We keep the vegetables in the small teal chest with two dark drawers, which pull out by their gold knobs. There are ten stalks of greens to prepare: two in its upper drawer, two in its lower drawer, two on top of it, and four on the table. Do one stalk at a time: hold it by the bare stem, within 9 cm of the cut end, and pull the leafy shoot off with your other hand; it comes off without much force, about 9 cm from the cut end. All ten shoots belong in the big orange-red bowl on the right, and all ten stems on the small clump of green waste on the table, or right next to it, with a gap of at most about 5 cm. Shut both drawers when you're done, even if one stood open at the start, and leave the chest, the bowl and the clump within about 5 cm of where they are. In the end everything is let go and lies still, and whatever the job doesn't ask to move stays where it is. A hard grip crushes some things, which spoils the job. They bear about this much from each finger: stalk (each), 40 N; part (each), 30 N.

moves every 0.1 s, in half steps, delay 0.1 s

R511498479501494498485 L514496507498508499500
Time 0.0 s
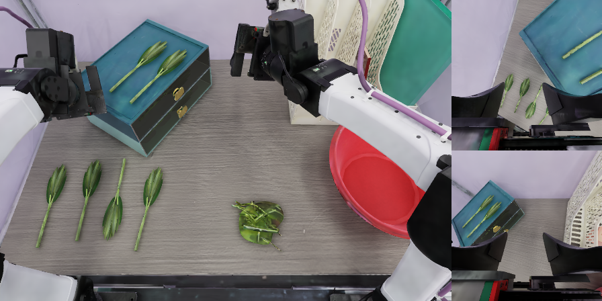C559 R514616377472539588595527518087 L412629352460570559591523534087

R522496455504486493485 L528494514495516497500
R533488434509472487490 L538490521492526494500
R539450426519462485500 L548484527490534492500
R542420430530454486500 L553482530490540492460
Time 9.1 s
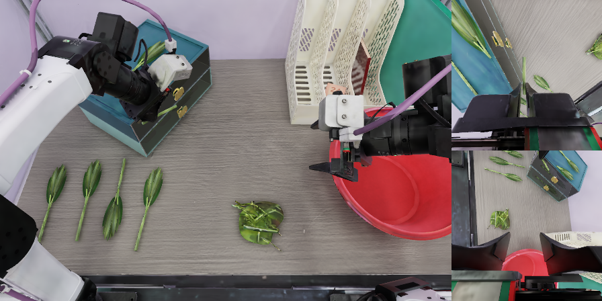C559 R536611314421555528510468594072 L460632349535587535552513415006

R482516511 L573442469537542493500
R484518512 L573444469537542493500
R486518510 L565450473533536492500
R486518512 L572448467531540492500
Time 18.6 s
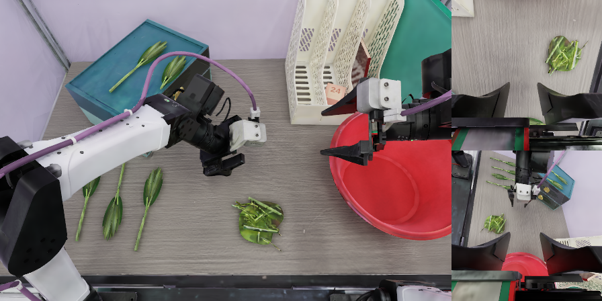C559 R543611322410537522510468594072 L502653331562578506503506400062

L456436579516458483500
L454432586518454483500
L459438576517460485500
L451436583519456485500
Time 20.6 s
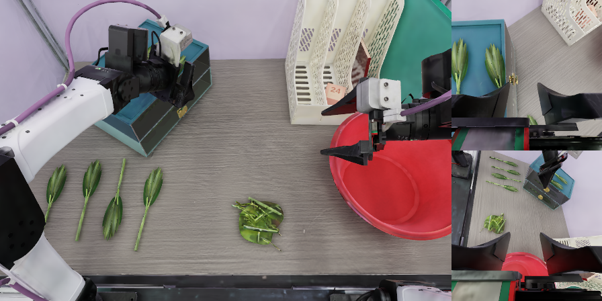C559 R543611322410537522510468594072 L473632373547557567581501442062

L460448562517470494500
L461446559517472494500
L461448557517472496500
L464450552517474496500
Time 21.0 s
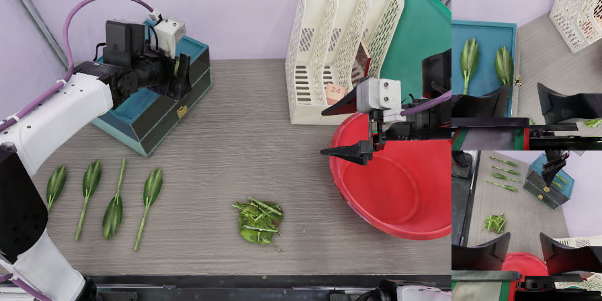C559 R543611322410537522510468594072 L471631377544556570585499448062

L464450552517476496500
L467450550518478498500
L465450550518478498500
L465448550518478498500
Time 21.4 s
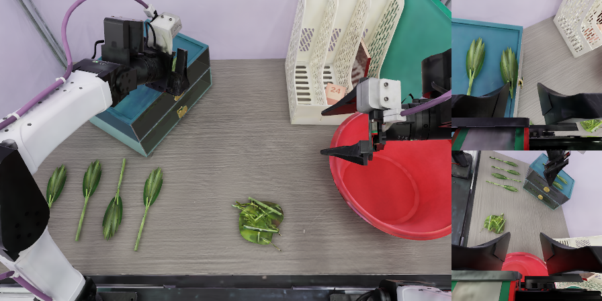C559 R543611322410537522510468594072 L470630379541555573588498452062

L465450550518478498500
L466452546518480498500
L469454541518482498500
L472456536516484500500
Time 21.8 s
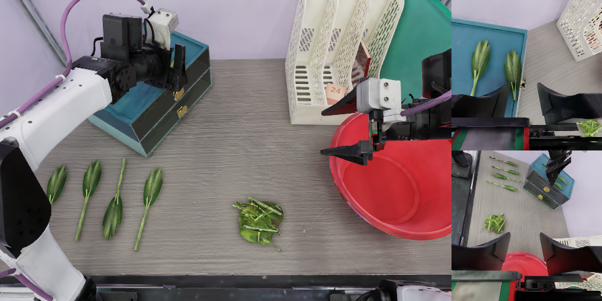C559 R543611322410537522510468594072 L469629380539555574589497455062

L474456535516486500500
L474456535516486500500
L476456535516488500500
L477460531516488500500
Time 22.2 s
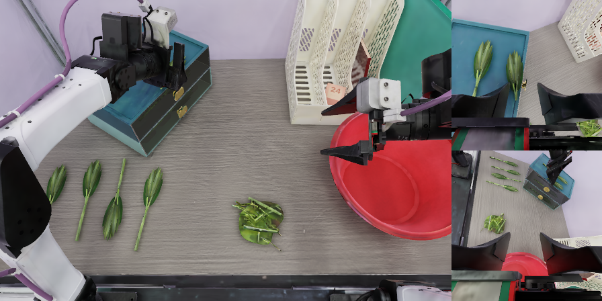C559 R543611322410537522510468594072 L468627382537553577591498458062

L485472520512492499500
L492488510506496500500
L499496502
L501498498
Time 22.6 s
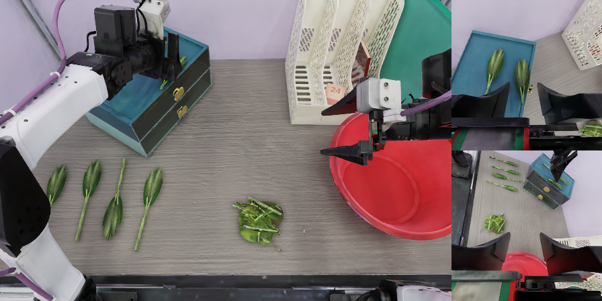C559 R543611322410537522510468594072 L465624385534549581592500461062

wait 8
L502512501500498500500
L502524508
L503534512500494500500
L503546514498494500500
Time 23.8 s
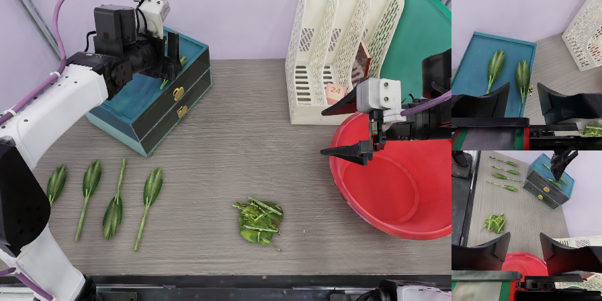C559 R543611322410537522510468594072 L465623386534547581592500461062

L503558512494494501500
L502564508492494500500
L503556503494496500500
L504548501
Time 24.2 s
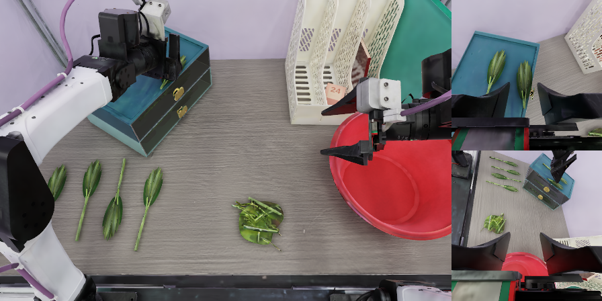C559 R543611322410537522510468594072 L465627388532547582593501464062

L505544503
L507542502
L507548502
L506552500494498501500
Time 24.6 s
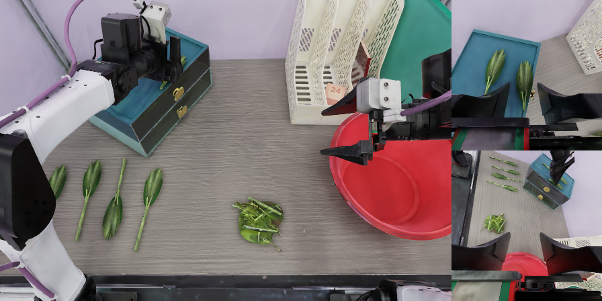C559 R543611322410537522510468594072 L465628389532546583593501464062

L506548499494498501500
L506542499494500501500
L507536496494500501500
L507532496494500500500
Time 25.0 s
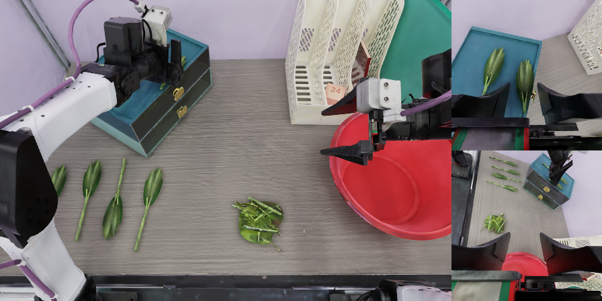C559 R543611322410537522510468594072 L465631389531546583594501465062

L507532496494500500500
L507532496494500501500
L507532494494500501500
L505524495
L503510497
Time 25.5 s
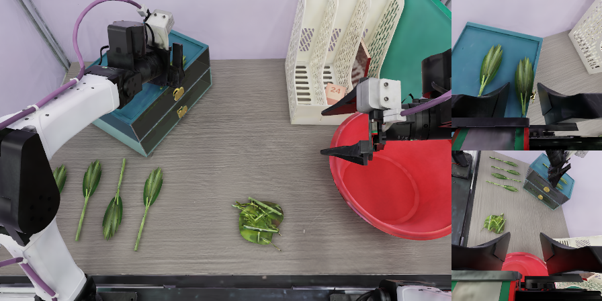C559 R543611322410537522510468594072 L466633389531547583594501465062

L501510496
L501510496
L501510496
L501510496
L501510496
L499510496
L499510496
L499510496
L499510496
L499508496496500501494
L499508496496500501494
L499508496496500501488
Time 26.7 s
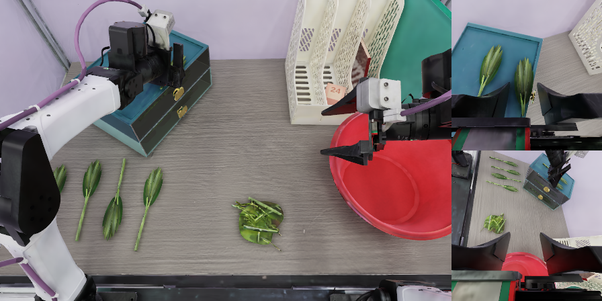C559 R543611322410537522510468594072 L466633389530547583594501465059

L501508496496502501488
L501508496496502501488
L501508496496502499488
L501508496496502499488
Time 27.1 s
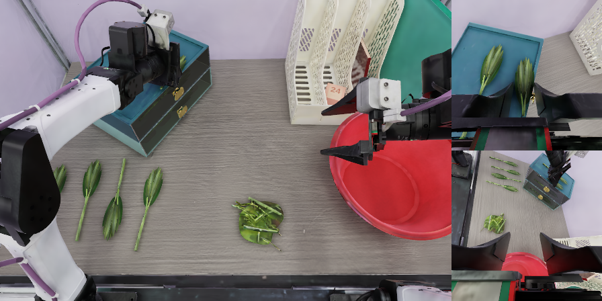C559 R543611322410537522510468594072 L466633390530547583594501466044

L499506496496500501488
L495508497496498501488
L493508498497498503488
L493508498497498503488
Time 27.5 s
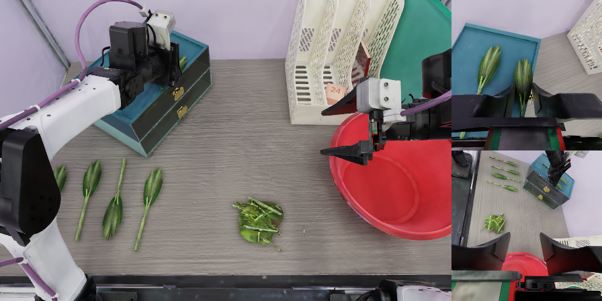C559 R543611322410537522510468594072 L467633389532547583593500464035

L493506498497498503494
L493508498497498503494
L493496498497498503494
L493486498497498503504
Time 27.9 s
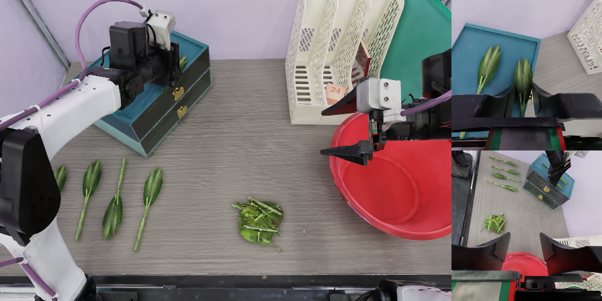C559 R543611322410537522510468594072 L467633389532547583593500464035

L493458498
L493432498
L501404489502508501500
L508378483509516502500
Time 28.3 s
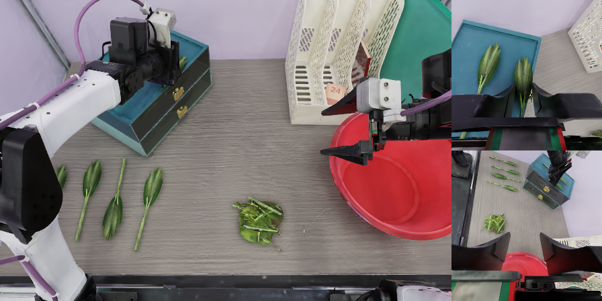C559 R543611322410537522510468594072 L466633389531552580594499465034

L513366486516522500504
R493502498 L534358471524532498504
R491504496 L551354458532542496500
R491506496 L547366464533536494504
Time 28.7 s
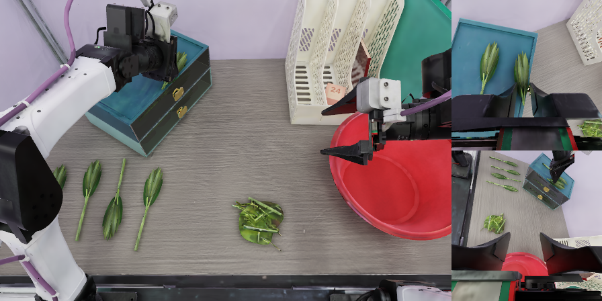C559 R544611322410537523510467594072 L467628384535558574590500457024

R490508492 L546370468535532493504
R485514489 L548390463536534495500
R480518485 L553408449536538497504
R478520485 L553410449536538497504
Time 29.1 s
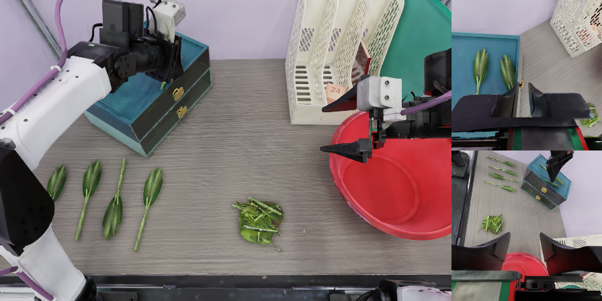C559 R543610323410537524511466593072 L473624378544557569584501446018

R478520485 L563406447540540496500
R478520487 L566400452546542493506
R481522488 L558402461545538491500
R481520488 L562404460547542490500
